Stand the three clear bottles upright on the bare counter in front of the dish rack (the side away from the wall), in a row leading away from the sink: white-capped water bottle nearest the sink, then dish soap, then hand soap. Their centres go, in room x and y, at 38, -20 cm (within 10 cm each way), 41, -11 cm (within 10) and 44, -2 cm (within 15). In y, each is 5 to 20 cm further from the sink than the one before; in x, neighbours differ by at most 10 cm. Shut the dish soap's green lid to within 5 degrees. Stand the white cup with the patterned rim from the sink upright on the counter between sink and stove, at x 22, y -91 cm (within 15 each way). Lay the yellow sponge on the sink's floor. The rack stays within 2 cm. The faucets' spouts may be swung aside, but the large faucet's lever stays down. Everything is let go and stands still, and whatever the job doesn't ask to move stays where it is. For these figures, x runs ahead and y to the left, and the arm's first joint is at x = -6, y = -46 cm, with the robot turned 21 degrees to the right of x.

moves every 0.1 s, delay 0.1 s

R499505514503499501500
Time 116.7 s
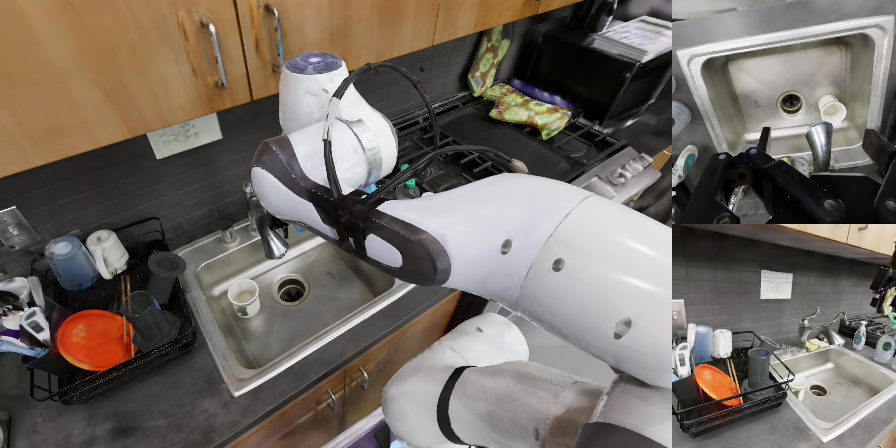C546 R489637370492599511410497457089e571577269

R498510529506498503500
R498513537508497503500
R501517544509496503500
R502518547510495503500
R502518548510495503500
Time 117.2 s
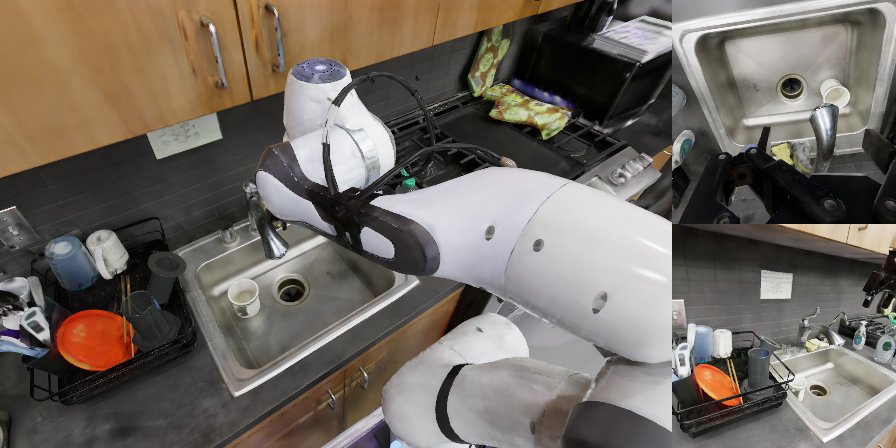C546 R487640380487597519411497455089e569575272

R502518549510495503500
R501518549511495503500
R501518548511496503500
R499519547510496502500
R498520547510496502500
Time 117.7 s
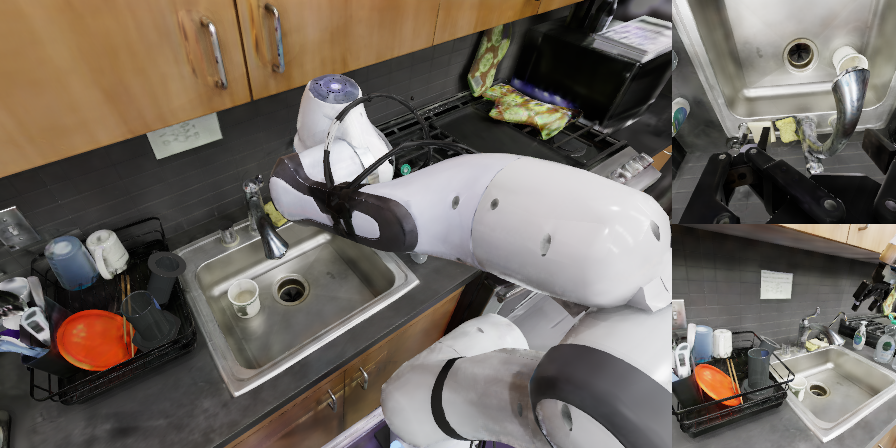C546 R486646397480593530413497451089e565571279

R497520547509496502500
R496521547508496502495
R496522547508496502495
R494522547508497502495
R491522547507497502492
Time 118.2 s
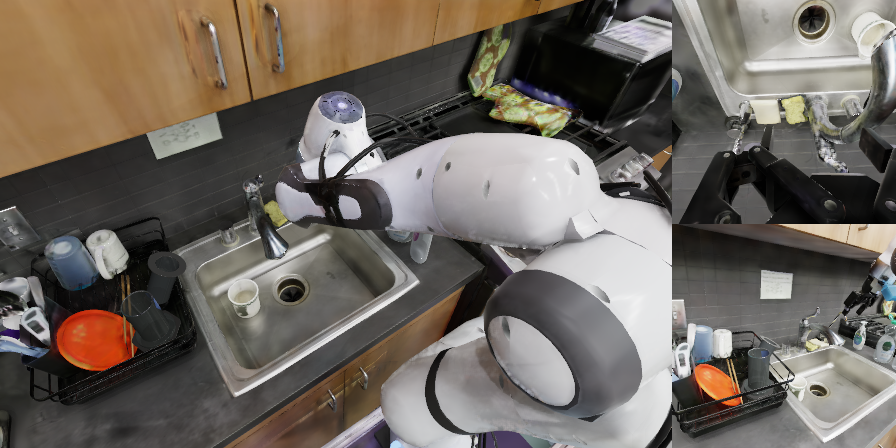C546 R483653413475589539415499448084e558567291

R488521547506497502493
R486520547506497503494
R487520548505497503500
R490520549505497503500
R492518547505497503500
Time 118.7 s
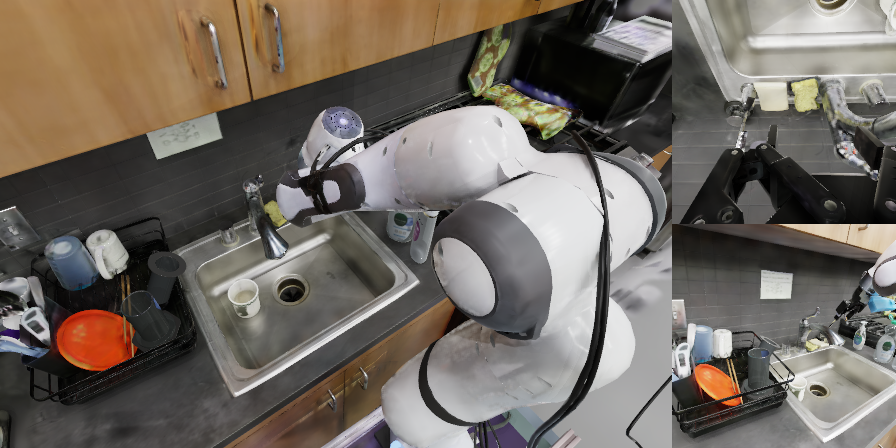C546 R481662428471585545416500446076e551566305

R507512543504498502500
R520507539503498501500
R529501534
R533497533
R535496531
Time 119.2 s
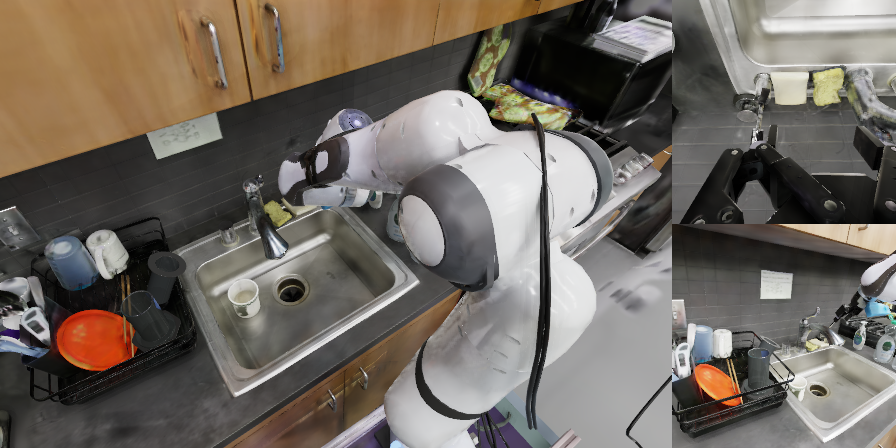C546 R486667442469582547416499446076e546566317

R530497528
R524498525
R503502507500497502500
R484506489501496504500
R473508478501495504500
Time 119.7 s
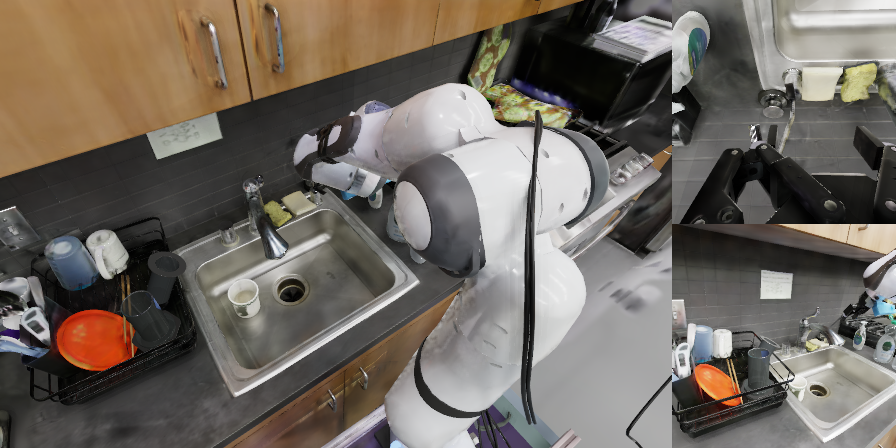C546 R496666449468581549416500446076e545567320

R467513475502494505500
R467518475504494505500
R469520477504495505500
R471526486504494505500
R471530496504494505500
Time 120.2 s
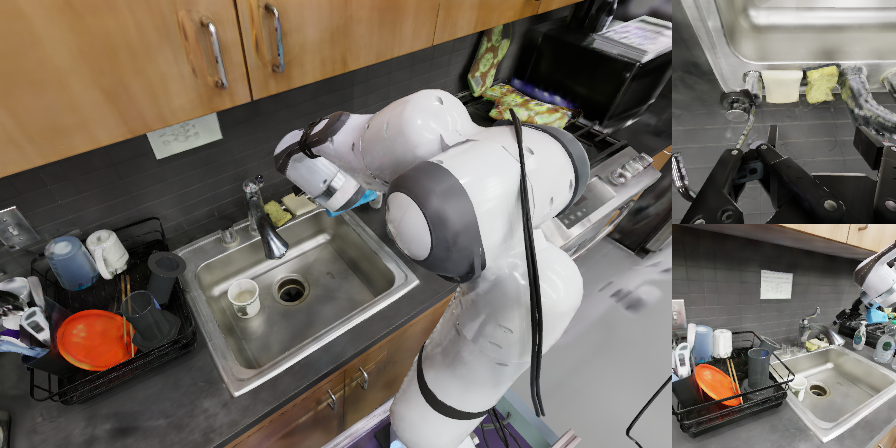C546 R483672440458578547420492440076e541567320

R472529506505494505500
R471530518504493505500
R469531526504492505500
R470531530504492505500
R473530531504493505500
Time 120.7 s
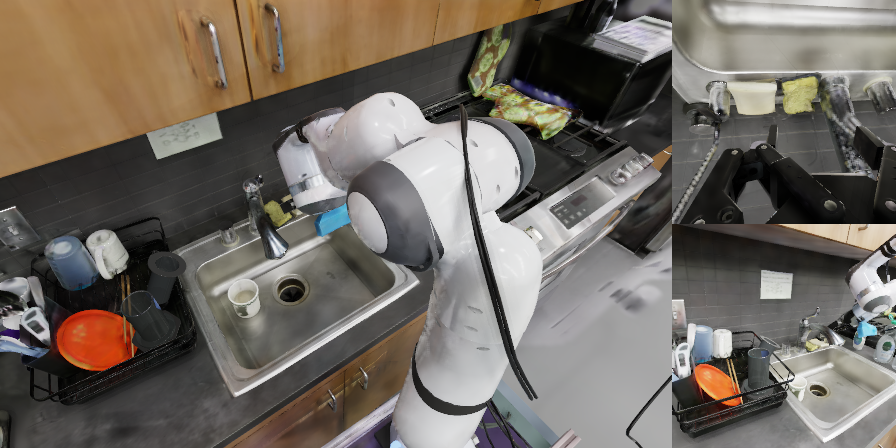C546 R473684439449573545425488435076e532571327

R477527530503494505500
R481523528503495505500
R485518525503496504500
R488513522503497504500
R491508518503497503500
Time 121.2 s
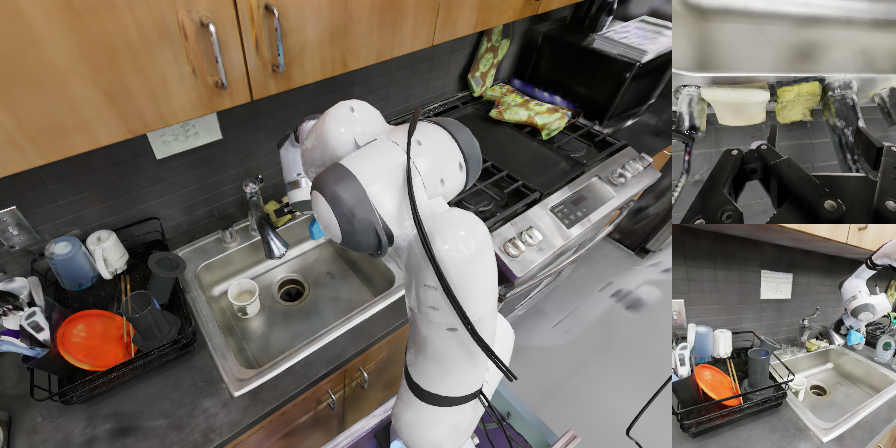C546 R465695446443570542430485430076e522577336

R492505515503497503500
R493504513503498503500
R494503512503498503500
R494504512503498503500
R494504512502498503500
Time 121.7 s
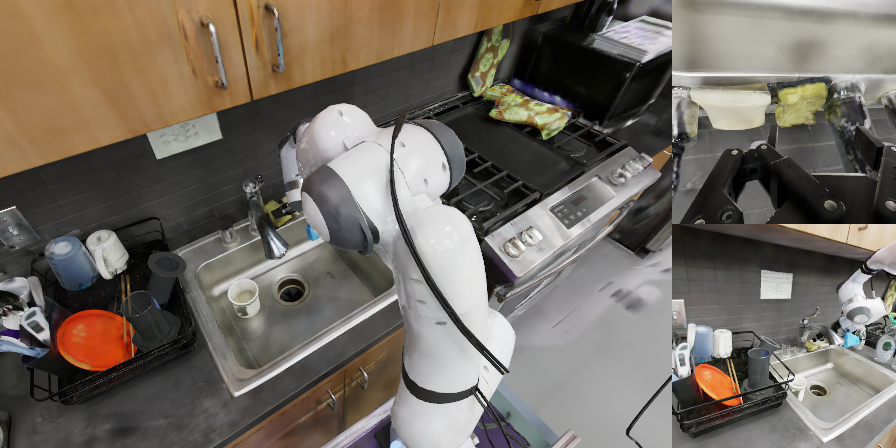C546 R462698449441569542432485429076e519580340

R494504511502498503500
R496502510502498503500
R498500508502498502500
R499498507502499502500
R499497506503499502500
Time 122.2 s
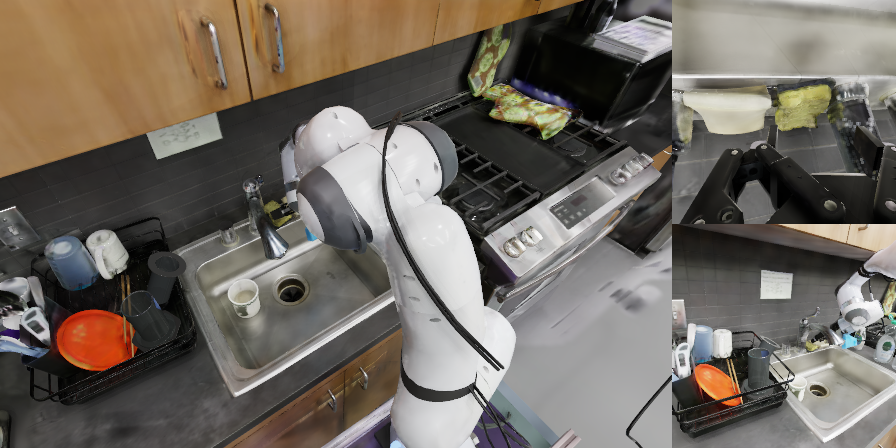C546 R461700450440568541433484428076e517582342

R499497506502499502500
R499497506502499502500
R500498505
R500499504
hold
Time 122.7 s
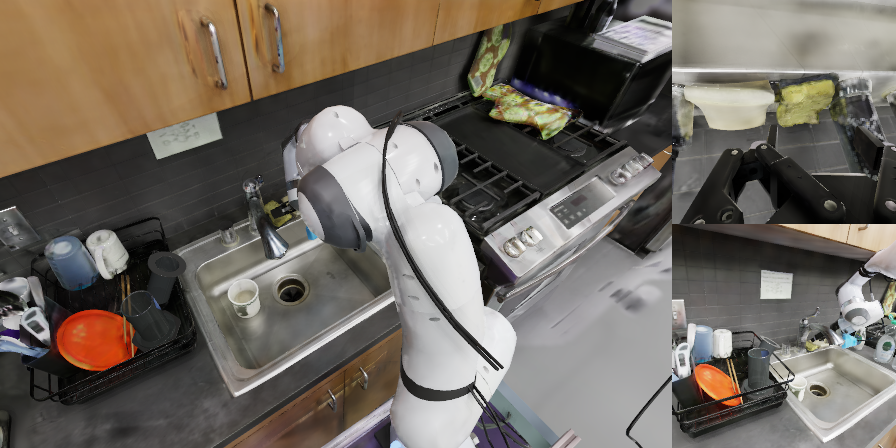C546 R461699452438567542433484427076e517582342

hold
hold
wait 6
R493502505502500501494
R487505512503499502494
R482508518504499502487
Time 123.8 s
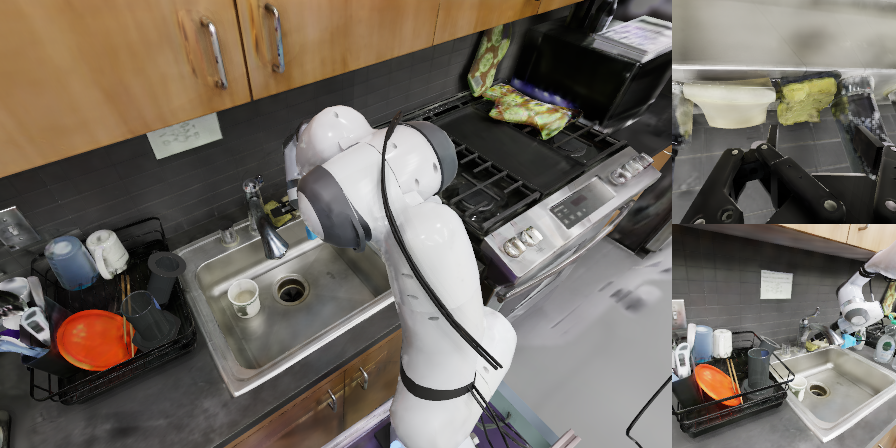C546 R460699452437565543434484427073e517583343

R481510520504499502492
R483511520504499502493
R488509516503499501500
R493510511
R494510506
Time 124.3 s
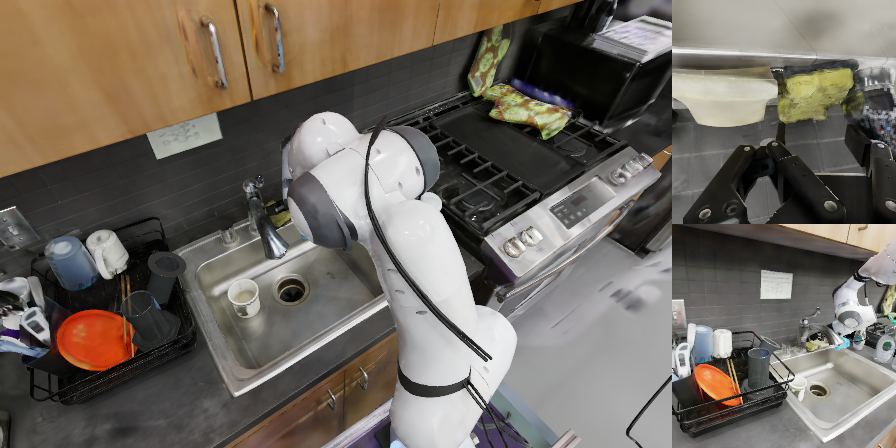C546 R454702458435562545435486426062e513587347

R496510503
R497511501
R497511500
R497508500
R497507500
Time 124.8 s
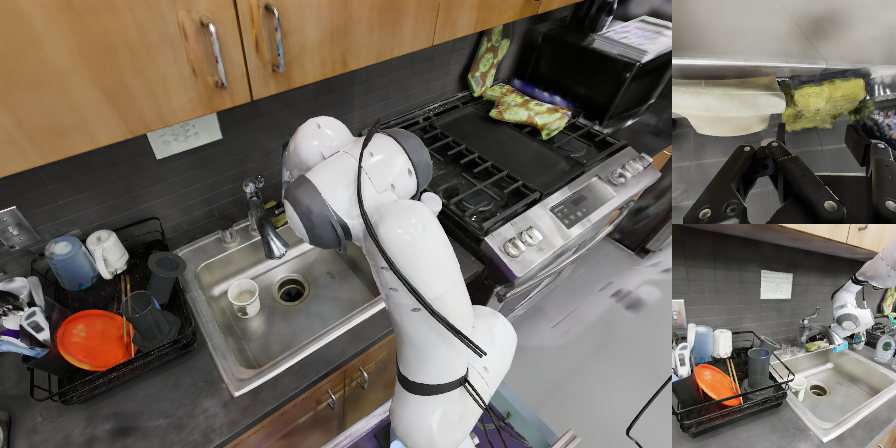C546 R454706459435561545435486426062e511590348

R497507499
R497506499
R497506499
R497505499
R497504498
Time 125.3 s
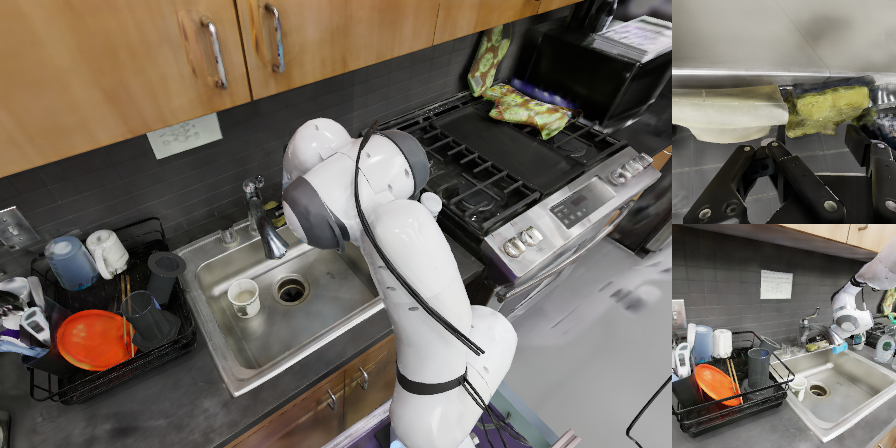C546 R454707459435561545434486426062e511591349

R497503498
R497502498
R497502498
R497502498
R497502498
R497502498
R497502498
R497501498
R498501498
R498501498
R498501498
R499500496501500500487
R501499494501500499487
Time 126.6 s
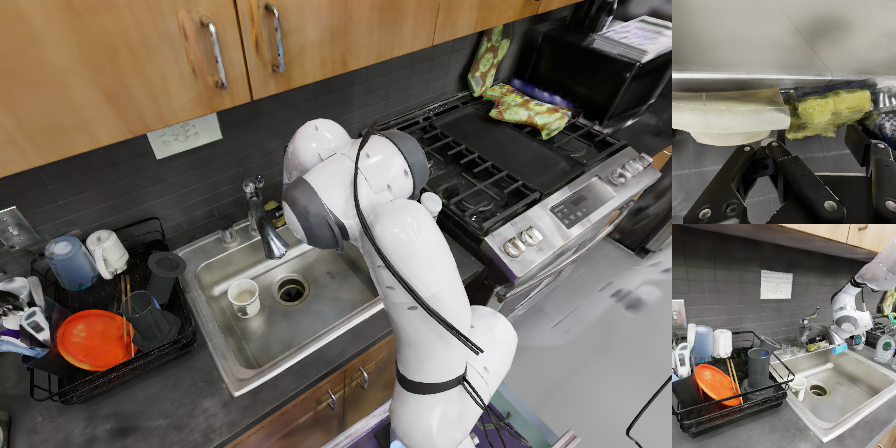C546 R454708460435561545435486425061e511591350

R504499489503501497489
R511499486505503495500
R511499486504503495500
R514499482502503494500
R515498480501502494500
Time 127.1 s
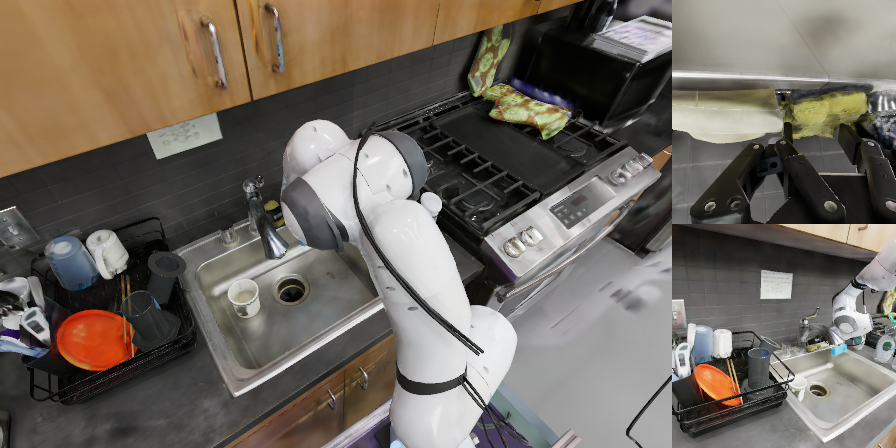C546 R453708459436559549434491425050e510591349

R516498478501502494500
R515499479500502495500
R515499478499502496500
R515499477499502496500
R515499477499502496500
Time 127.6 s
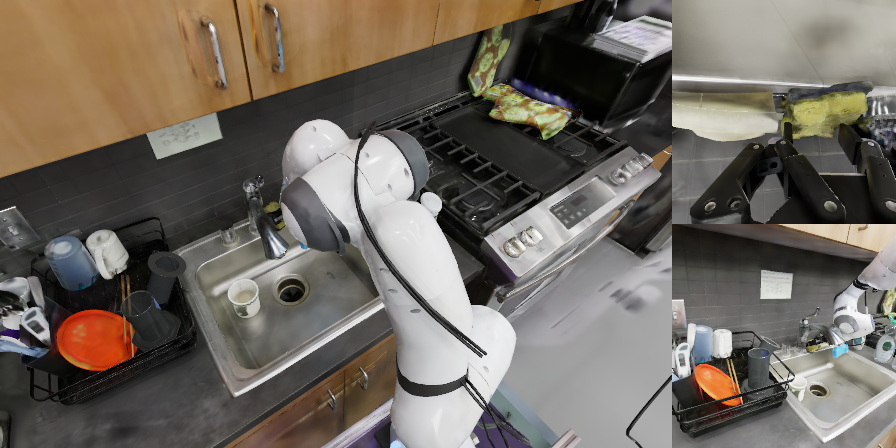C546 R454708457438559551433494426050e510590348

R515498476498502497500
R514498479498502497512
R513498482498502497512
R512498486499501497510
R509496488
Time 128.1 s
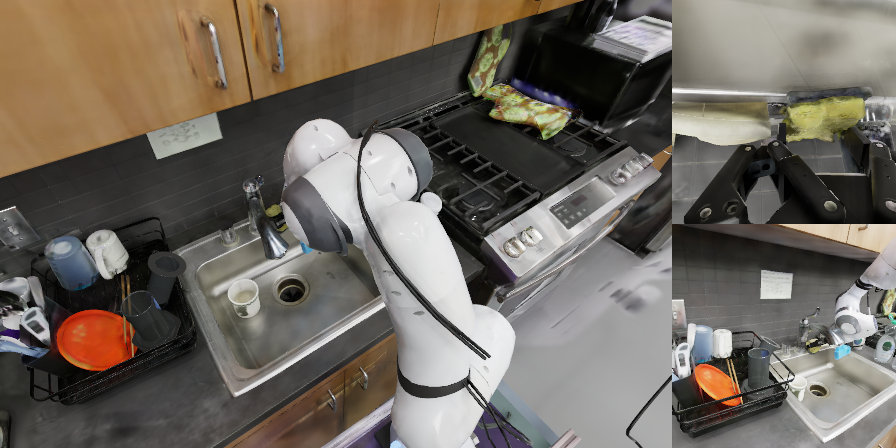C546 R456709453439560551433494426061e511588346

R509493491
R509492493
R509492495
R510493498
R509496500
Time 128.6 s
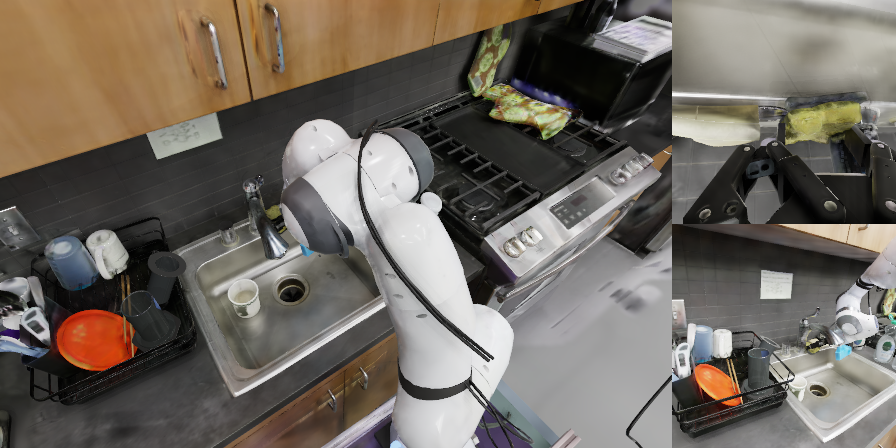C546 R456708450439561550433494426062e511587344

R507498502
R504500502
R501502502
R500502501
R499502501
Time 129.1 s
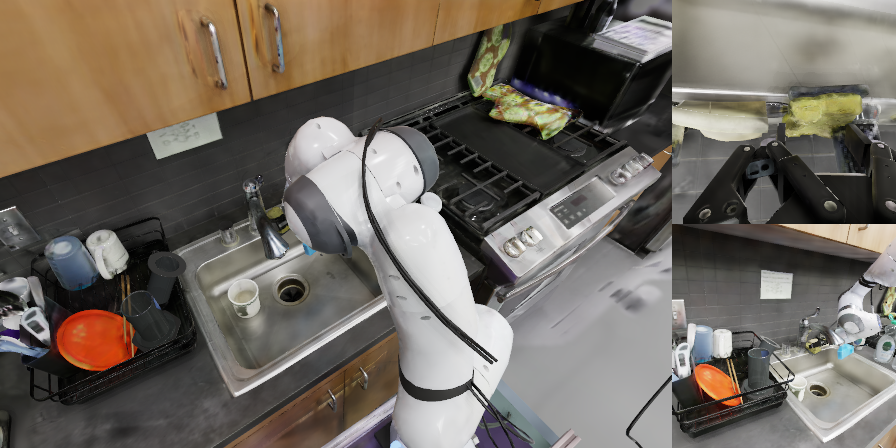C546 R459707450440561551432495427062e512586343

R499502501
R499502501
R499502501
R499502501
R499502501
R499502501
R499502501
R499502502
R499502502
R499501502
R499500502
R498499502
R498499502
R499500502
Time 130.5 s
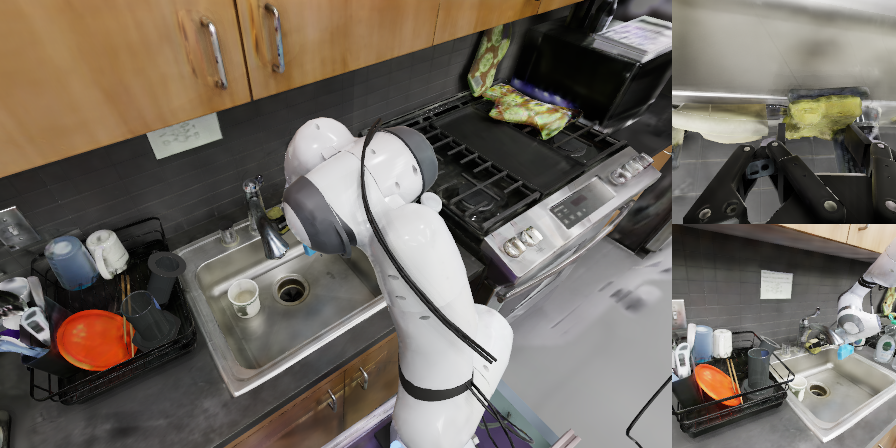C546 R459708450440562551432495427062e512586344

hold
hold
hold
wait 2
R500501496499499501506
R500503493498497501506
